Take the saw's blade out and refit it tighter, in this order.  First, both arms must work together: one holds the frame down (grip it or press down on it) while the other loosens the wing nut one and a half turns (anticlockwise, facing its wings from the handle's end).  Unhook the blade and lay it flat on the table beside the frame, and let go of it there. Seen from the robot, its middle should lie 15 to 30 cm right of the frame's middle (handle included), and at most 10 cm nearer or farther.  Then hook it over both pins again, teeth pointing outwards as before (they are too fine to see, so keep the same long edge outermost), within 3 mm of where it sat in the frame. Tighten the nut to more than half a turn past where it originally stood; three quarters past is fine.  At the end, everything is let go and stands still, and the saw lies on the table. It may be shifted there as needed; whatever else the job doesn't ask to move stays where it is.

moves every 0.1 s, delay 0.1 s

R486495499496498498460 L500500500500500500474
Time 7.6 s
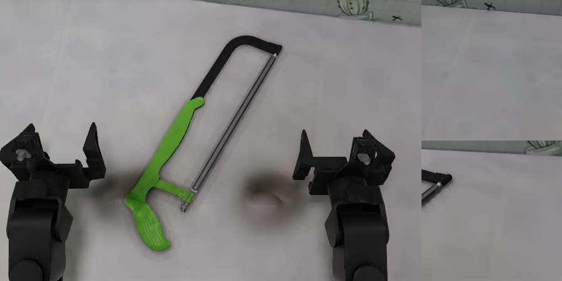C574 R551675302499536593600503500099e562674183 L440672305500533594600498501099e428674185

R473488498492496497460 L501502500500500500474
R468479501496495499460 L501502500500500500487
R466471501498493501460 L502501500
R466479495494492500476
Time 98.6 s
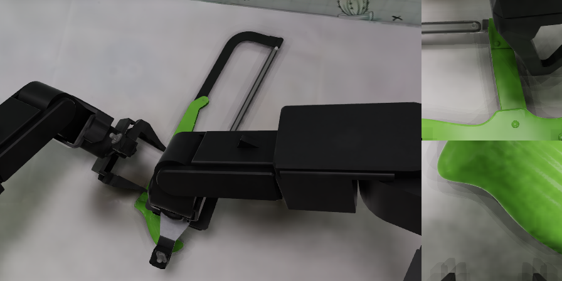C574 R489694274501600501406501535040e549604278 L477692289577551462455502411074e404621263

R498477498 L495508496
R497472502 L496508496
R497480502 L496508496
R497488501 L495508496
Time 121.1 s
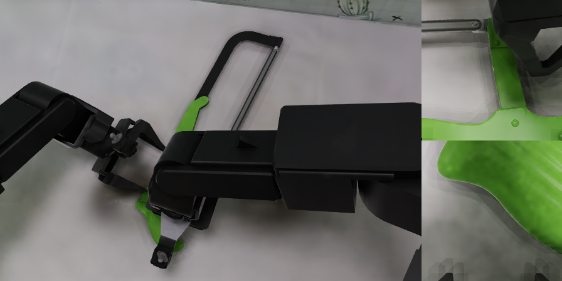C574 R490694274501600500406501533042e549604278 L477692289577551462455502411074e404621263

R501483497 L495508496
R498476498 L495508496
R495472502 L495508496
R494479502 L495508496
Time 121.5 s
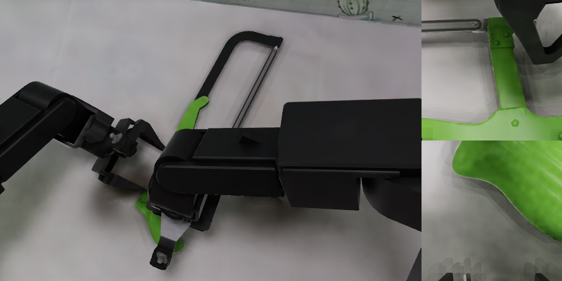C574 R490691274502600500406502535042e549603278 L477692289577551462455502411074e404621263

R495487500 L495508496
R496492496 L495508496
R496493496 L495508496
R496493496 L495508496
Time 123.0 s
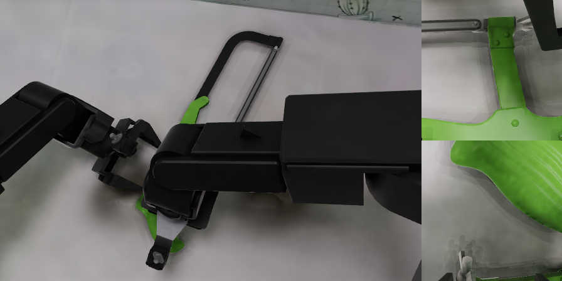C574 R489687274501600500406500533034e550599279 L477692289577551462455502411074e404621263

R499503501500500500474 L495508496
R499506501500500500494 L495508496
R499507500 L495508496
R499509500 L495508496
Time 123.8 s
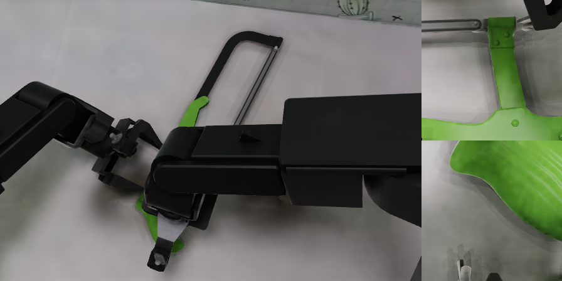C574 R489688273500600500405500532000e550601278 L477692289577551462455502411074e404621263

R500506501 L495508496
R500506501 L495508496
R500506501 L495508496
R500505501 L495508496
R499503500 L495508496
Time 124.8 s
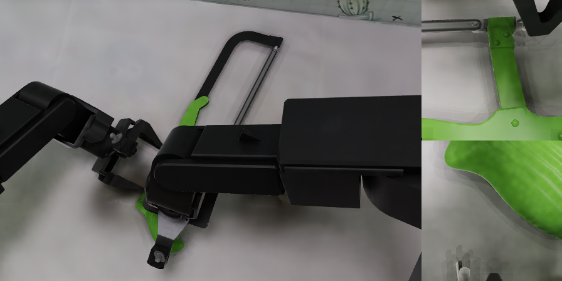C574 R489690274501600500406501534000e549602278 L477692289577551462455502411074e404621263

L495508496
L495508496
L495508496
L495508496
R500500500500500500540 L495508496
R500500500500500500540 L495508496
R500500500500500500535 L495508496
R502500500500500500515 L495508496
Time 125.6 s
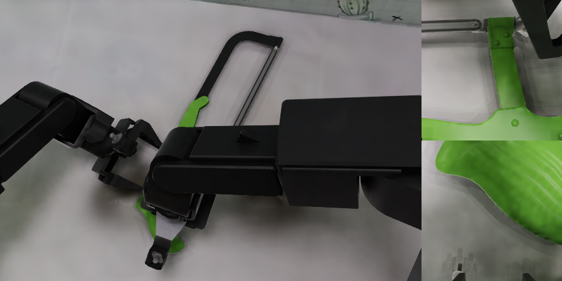C574 R488690274500600500406500533034e549602278 L477692289577551462455502411074e404621263

R502500501 L495508496
R502500500 L495508496
L495508496
L495508496
L495508496
L495508496
L495508496
L495508496
L495508496
L495508496
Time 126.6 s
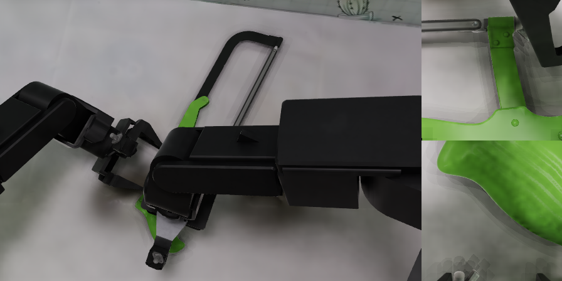C574 R488690274500600500406500533043e549602278 L477692289577551462455502411074e404621263

L495508496
L495508496
L495508496
L495508496
L495508496
L495508496
L495508496
R500497500 L497503498
R500494500 L500497500
R500488501 L500493500
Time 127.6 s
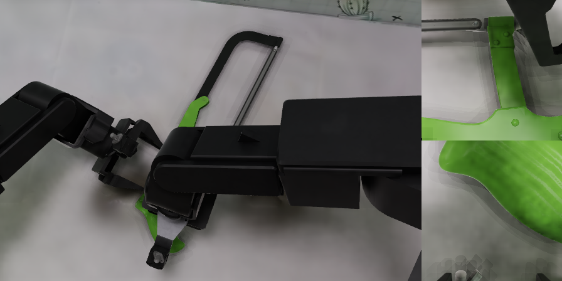C574 R489690274500600500406500534043e549601278 L477692289577552462455501410074e404621263

R500483500 L500488500
R498476503 L500485501
R497474503 L501482502
R497476503 L499482504
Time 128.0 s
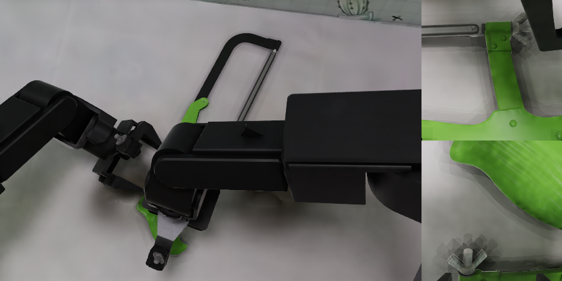C574 R489685273501600499406501535043e550598279 L477692288575554461455499411074e404621262

R497476502 L499479505
R498474501 L500477506
R497480502 L500476506502500497500
R497489502 L500477508502500497500
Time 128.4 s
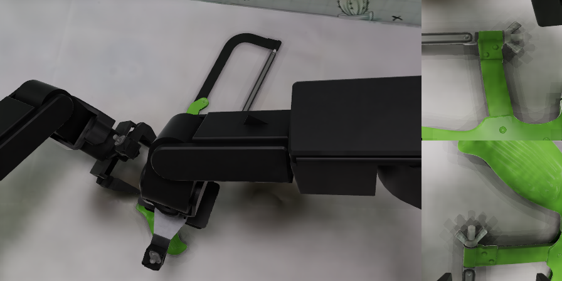C574 R489678273501600499406501534043e551593279 L477689287574554460455497411074e403621262

R498495501 L500480508502500498500e495486504
R498496500 L500483508e496487504
R498496500 L497488506
R498496500 L497490504
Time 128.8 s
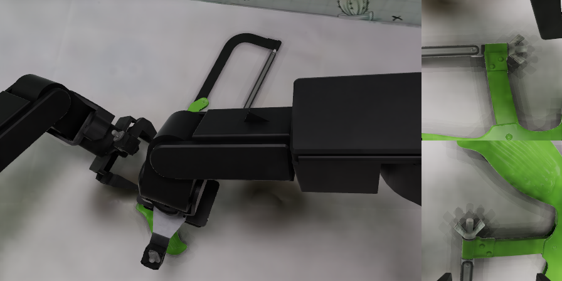C574 R489677274501600500406501534043e551591280 L478686288575554461454499411074e402619263

R499497501 L498490504
R499498501 L498490505
L499491504
L500495502
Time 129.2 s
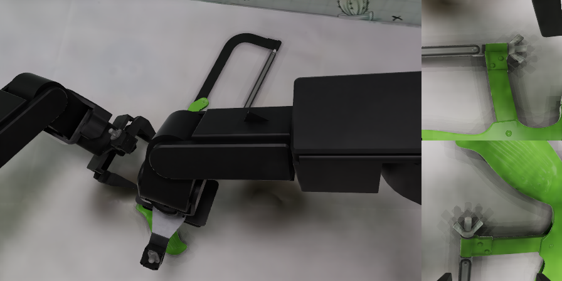C574 R489676274500600500406500534043e551591280 L477685288575554461454499411074e401618263

L500497501
hold
hold
hold
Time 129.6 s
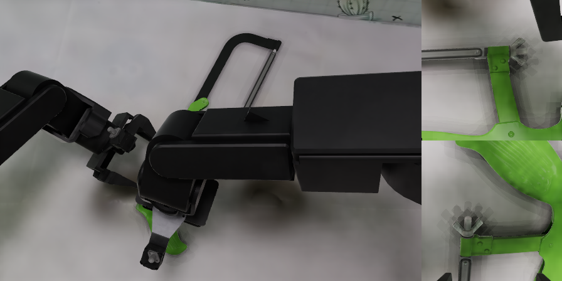C574 R489676274500600500406500534043e551591280 L477684289575553461454500411074e401617263

hold
hold
hold
hold
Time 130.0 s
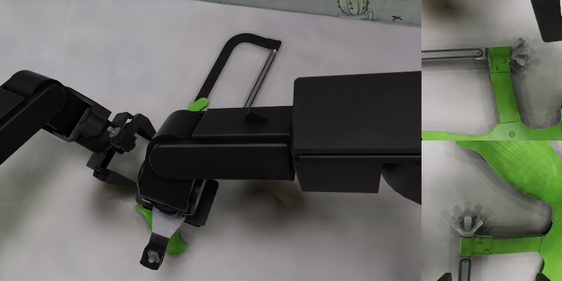C574 R489676274500600500406500534043e551591280 L477684289575553461454500411074e401617263

hold
hold
hold
hold
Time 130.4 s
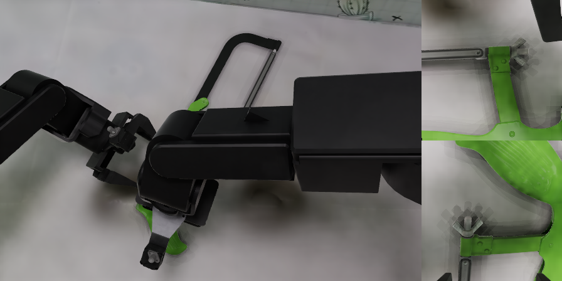C574 R489676274500600500406500534043e551591280 L477684289575553461454500411074e401617263

hold
hold
hold
hold
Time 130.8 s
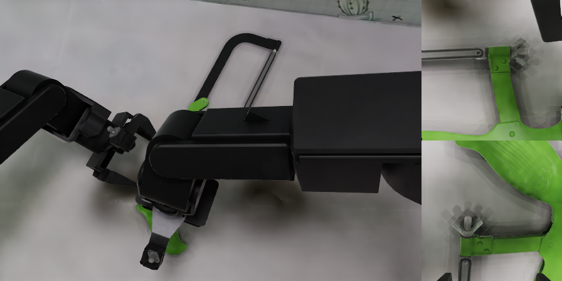C574 R489676274500600500406500534043e551591280 L477684289575553461454500411074e401617263

done
